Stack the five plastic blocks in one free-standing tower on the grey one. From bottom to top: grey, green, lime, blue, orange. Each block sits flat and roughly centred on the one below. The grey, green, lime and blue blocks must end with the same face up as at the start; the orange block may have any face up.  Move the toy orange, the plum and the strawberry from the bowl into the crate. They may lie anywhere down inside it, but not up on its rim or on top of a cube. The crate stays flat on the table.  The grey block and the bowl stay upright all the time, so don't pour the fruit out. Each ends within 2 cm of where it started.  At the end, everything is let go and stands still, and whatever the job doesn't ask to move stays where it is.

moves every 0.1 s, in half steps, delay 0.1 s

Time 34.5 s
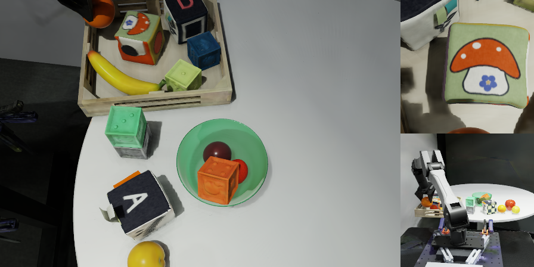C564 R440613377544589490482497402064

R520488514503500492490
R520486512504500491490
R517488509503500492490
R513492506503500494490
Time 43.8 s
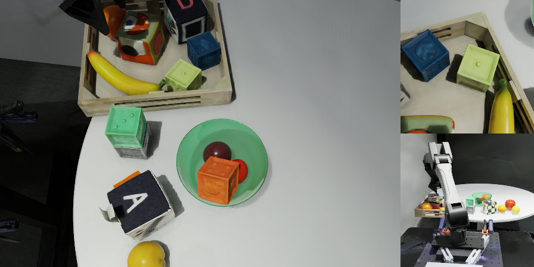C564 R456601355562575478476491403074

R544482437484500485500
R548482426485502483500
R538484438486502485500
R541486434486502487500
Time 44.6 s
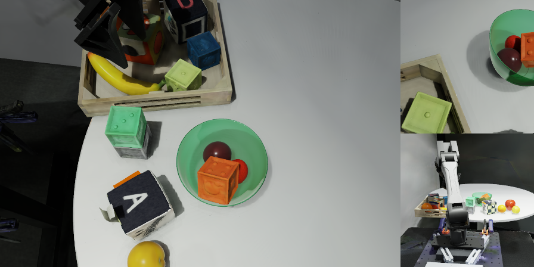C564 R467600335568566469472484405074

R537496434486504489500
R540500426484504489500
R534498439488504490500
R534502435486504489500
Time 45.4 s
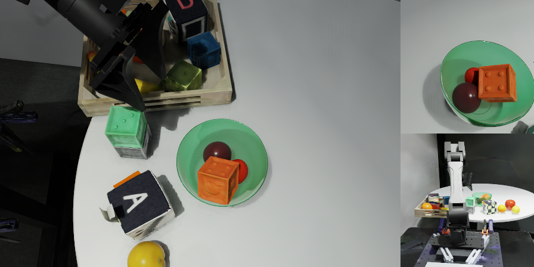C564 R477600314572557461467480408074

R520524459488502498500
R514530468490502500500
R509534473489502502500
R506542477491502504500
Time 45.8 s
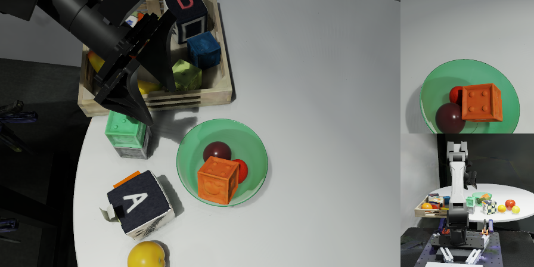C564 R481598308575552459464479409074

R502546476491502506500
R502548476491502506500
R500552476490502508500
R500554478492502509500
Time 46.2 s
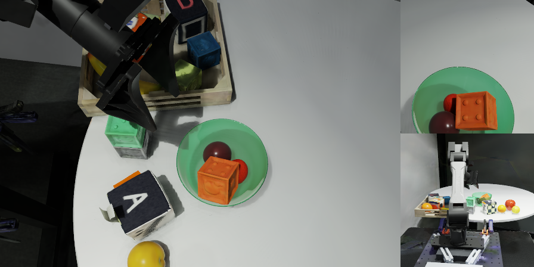C564 R482597305575550458463479409074

R499554484492502509500
R498554489492502509500
R495556493494502511500
R495554495494502511500
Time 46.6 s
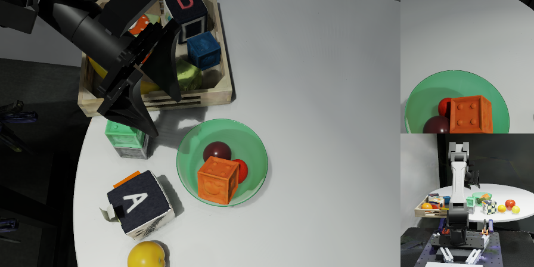C564 R483597303576549457463479410074

R495554495494502511500
R495552495494502511500
R494544497494502509500
R496522497495500505500
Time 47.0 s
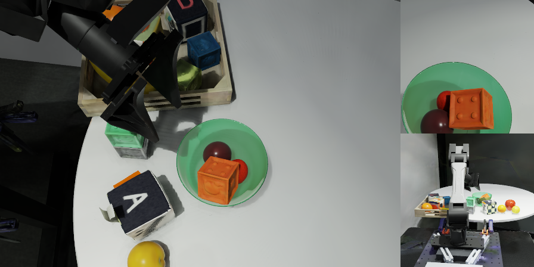C564 R482603302574551456463476410074

hold
R502488500
R502488502
R504488503
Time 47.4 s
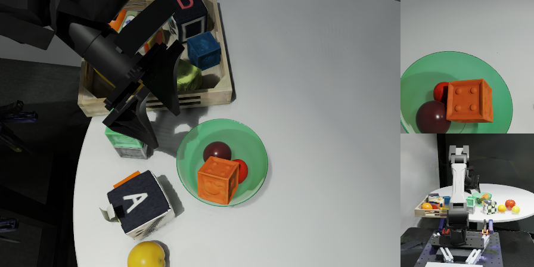C564 R482606302572552455464473411074

R504490503
R504490503
R504490503
R504490503
R502490500
R502490500
R502490500
R502492502
R502492502
R502492500
R500492500
R502492500
R502492502
R500494500
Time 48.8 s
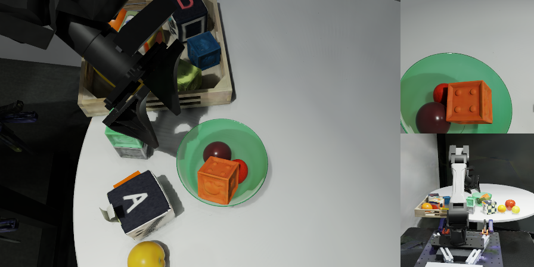C564 R482605302573552455463473411074

R500496500
hold
hold
hold
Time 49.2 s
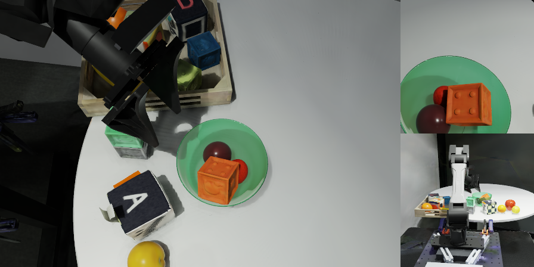C564 R482604302573551455463474411074

hold
R527504489499498496500
R553506475496496491500
R562508475496496489500
R574530463494496491500
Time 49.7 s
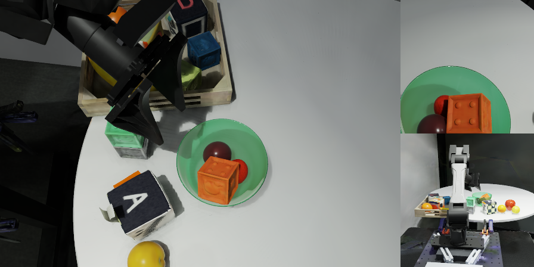C564 R486600301576547455463475411074

R569560456492498499500
R572576454492496501500
R568588454492496501500
R561584456494496499500
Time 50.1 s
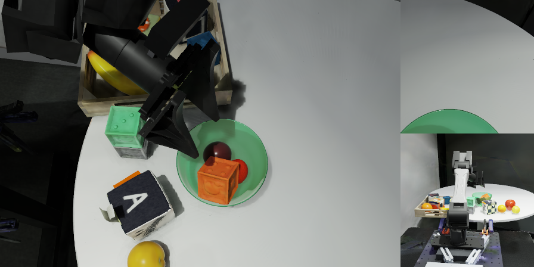C564 R499600295579539454460476412074

R556578464494496497500
R537566476
R521568484
R510572488499498506500
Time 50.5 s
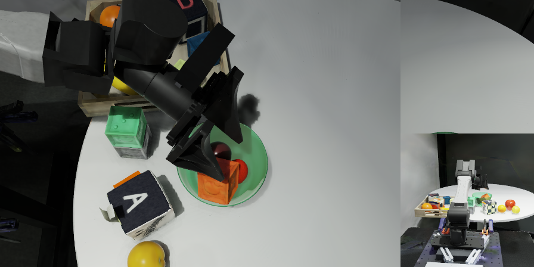C564 R507605289581535453459476412074

R508576489499498506500
R503582486501498508500
R499582486500498510500
R499578484501500508500
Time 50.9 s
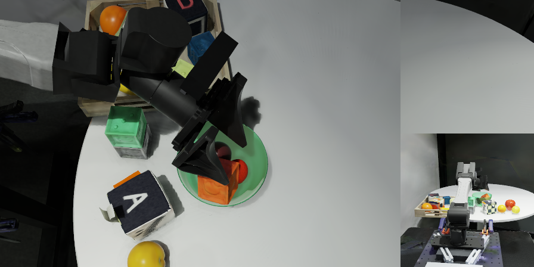C564 R508608288581534453459476412074

R501574486501500508500
R502572488501498508500
R500572488501498508500
R498568489501498508500
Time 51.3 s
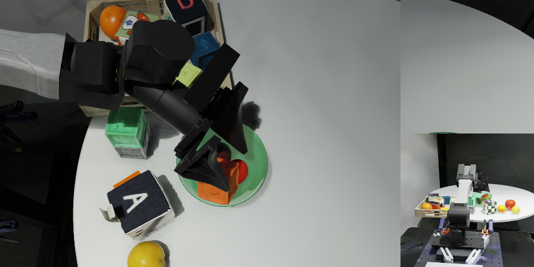C564 R509611287581534453459476412074

R496564491501498508500
R497560493499498508500
R497560495499498508500
R495560495499500508500
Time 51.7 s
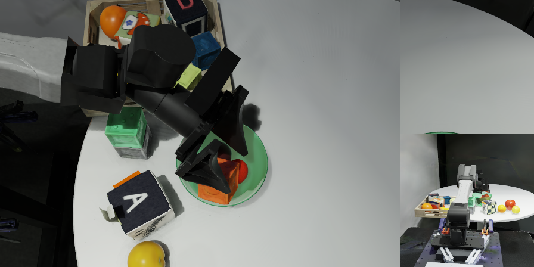C564 R509612286581534453459476412074

R495560495501500508500
R493556495500500510500
R493540495501500508500
R497514495
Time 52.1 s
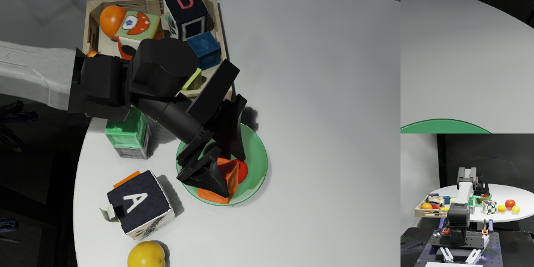C564 R509619286581536453460475412074

hold
R498498502
R497502504
R495504503
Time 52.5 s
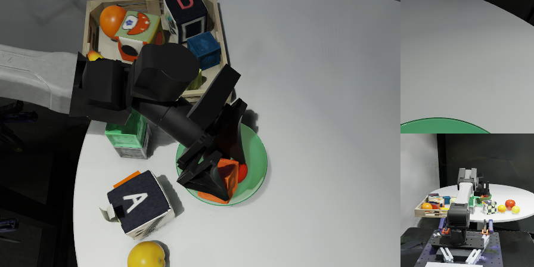C564 R509619285580536453460475412074

R497502504
hold
hold
hold
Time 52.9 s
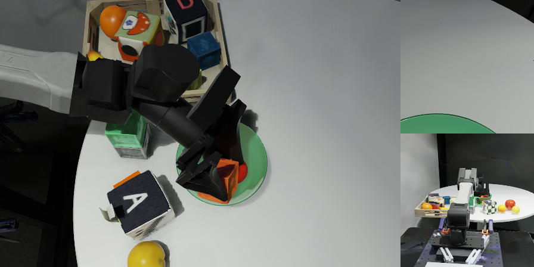C564 R508620285580538453460474412074

hold
R500498502500500498460
R500498500500500498460
R500498500500500498460
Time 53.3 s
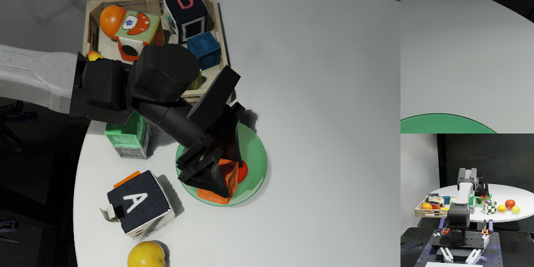C564 R508620285580538453460474412059

R500498500500500498460
R500498500500500498460
R500496500500500500460
hold
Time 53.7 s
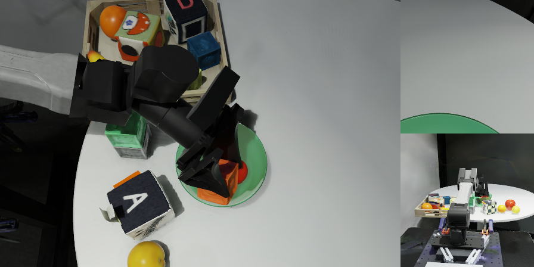C564 R509620285580537453460474412056

hold
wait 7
R499476504
R501454508500498498490
R501446508
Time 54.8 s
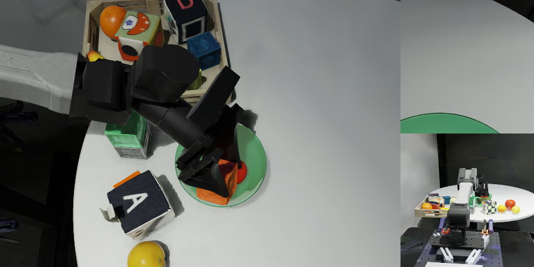C564 R508620285580538453461474412055

R505438505499500492490
R511424506501500486490
R515416505501500482490
R517390507500500476490
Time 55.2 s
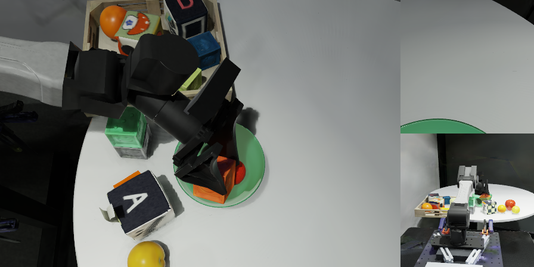C564 R507615285579539453461473412055

R521366510501500472490
R517344509510496469490
R513330508516492466490
R476344510526484470490
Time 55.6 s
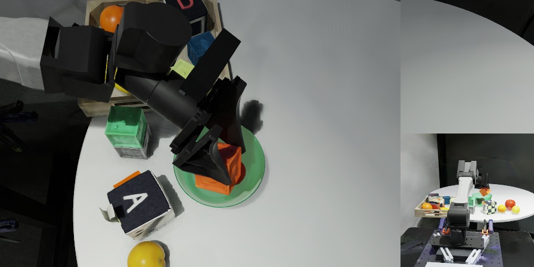C564 R508601286582535455461477411055

R445366512533478474490
R426412505534480482490
R437440500530482481490
R442464504528482483490
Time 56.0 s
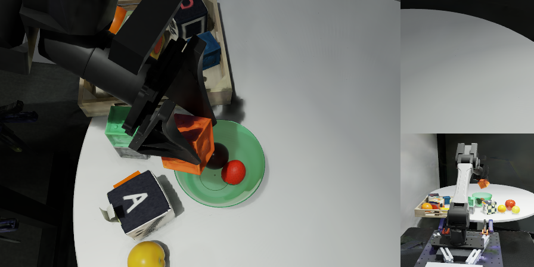C564 R495585288586539467468491406055

R470480509519486485490
R467484512519486487490
R464478510519488487490
R440482505520488491490
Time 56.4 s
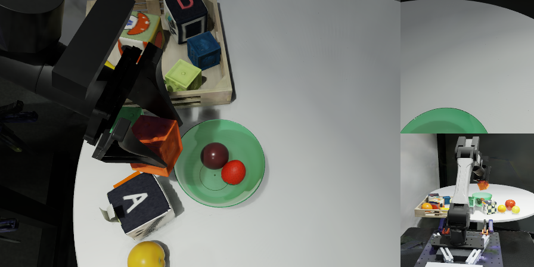C564 R484588288586545476474500404055

R464466499515492486490
R466466498515490484490
R461474501517488485490
R442488504518486489490
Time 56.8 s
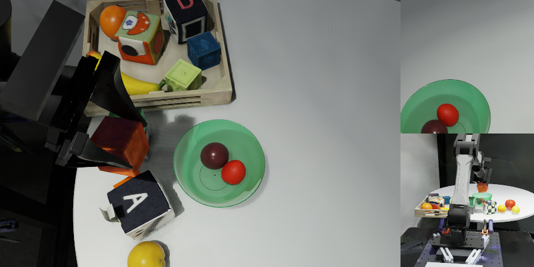C564 R473589288585549484478507403055

R441500499520488491490
R447504498520488491490
R460506499518488489490
R472520499518488489490
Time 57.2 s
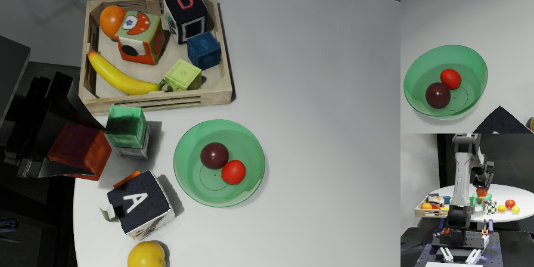C564 R459594287583556493482515403055

R482532499520488490490
R486544497520488491490
R500524500514490488490
R513536498514490488490
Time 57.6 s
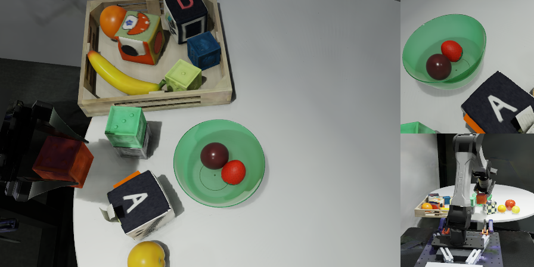C564 R451602287581559502485524404055

R525548498514490488490
R523562494514492490490
R516564493511496494490
R513548496507496493490
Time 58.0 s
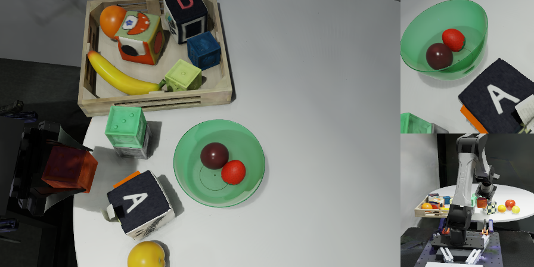C564 R451610286580559509488531406055

R519530497504498491490
R521522496502498488490
R520520493502500488490
R518522491502500490490
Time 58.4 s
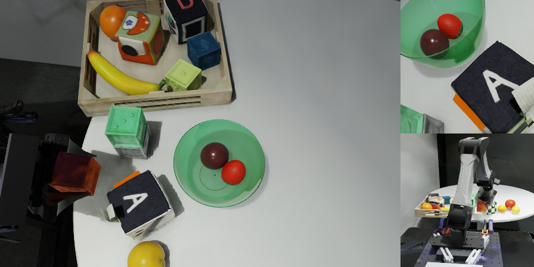C564 R451616287579560512489533406055

R514524490501500492490
R514524492501500492490
R514524492501500492490
R514518492501500492490
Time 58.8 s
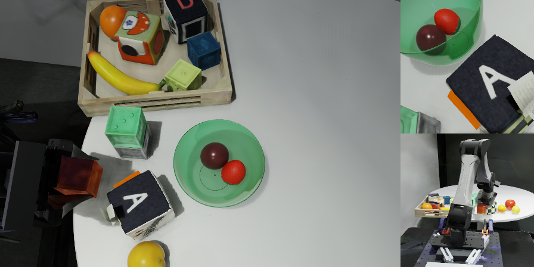C564 R451619286579560513489534407055

R514512492501500492490
R516506493500500490490
R516506493500502490490
R516506493500502490490
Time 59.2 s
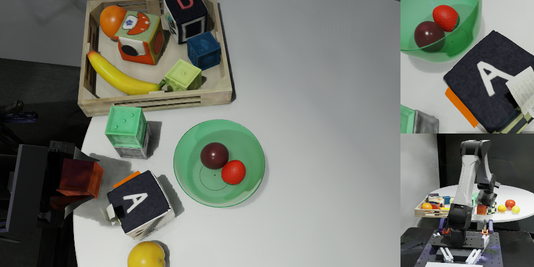C564 R451620286578560514489535407055

R514506492499502492490
R511506494499500494490
R509502496499500494490
R509496498499500494490
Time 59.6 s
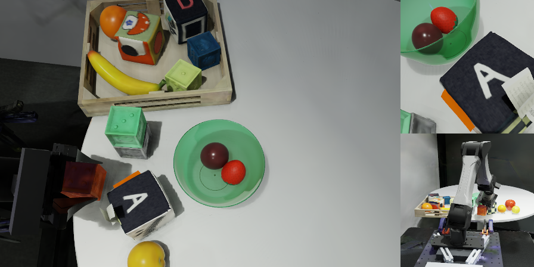C564 R452621286580559513490535407055

R506494499
R504496501
hold
hold
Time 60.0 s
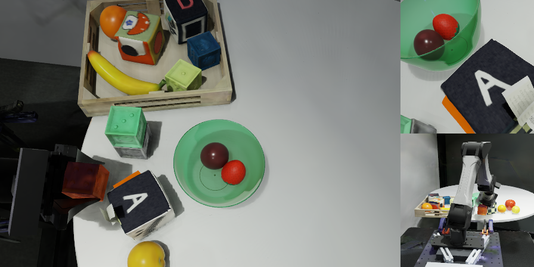C564 R453620285581557513491535407055

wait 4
R497508504
R499512506
R499516506
R501518504
R504518503
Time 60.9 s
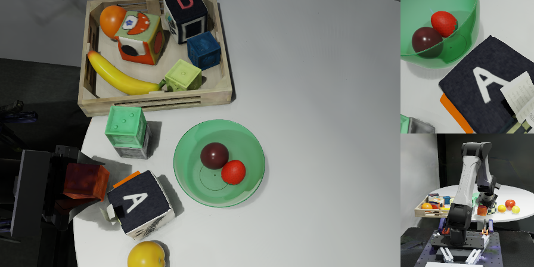C564 R453622286581557513490535407055

R504514501
R506512501498500500490
R506512501
R506510501
